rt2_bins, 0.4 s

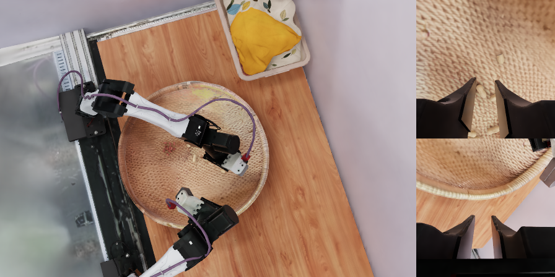R 338 -163 225, 28 37 -88, 69 56 46, 23. L 396 0 83, 35 -46 -82, -79 -62 2, 27. Camera 282 -125 1493, 6 14 -99, 96 -28 2

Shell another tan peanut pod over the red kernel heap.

0 127 128 128 128 129 128 188 131 187 103 118 123 110 177
